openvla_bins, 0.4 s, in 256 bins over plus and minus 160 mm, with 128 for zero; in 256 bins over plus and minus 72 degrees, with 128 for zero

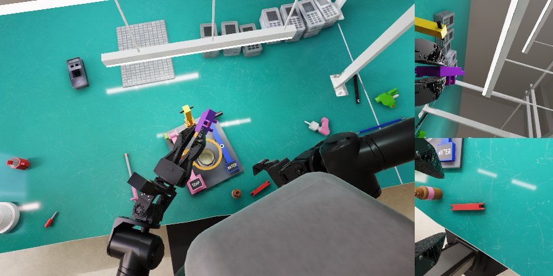R 183 162 779, -24 42 88, 55 81 -23, 86. L -23 -24 649, 50 -85 15, 82 41 -39, 16. Camera 861, 0 -27 -96

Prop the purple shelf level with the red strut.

132 127 128 128 129 127 236 128 128 128 128 128 128 0
